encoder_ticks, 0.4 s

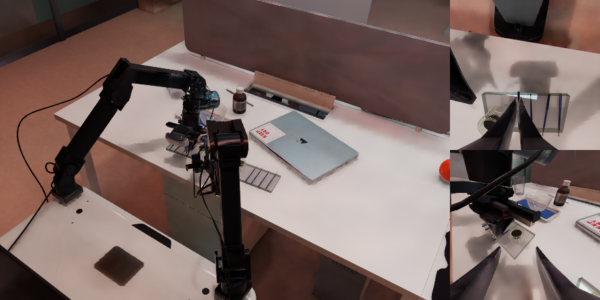R joints 39 118 42 60 -9 -3, 358 29 48, 63 72 -28, 75 -66 0, 58. L joints -24 133 111 -78 7 148, 356 109 27, -24 -4 -97, -13 99 -1, 5. Camera -508 -617 940, 65 43 -63, 56 -83 0
2495,3391,2531,2731,1950,2015,58,1776,3562,3313,1161,2133,3734,5

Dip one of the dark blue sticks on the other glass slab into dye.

2495,3391,2531,2731,1950,2015,58,1775,3570,3314,1163,2131,3732,14
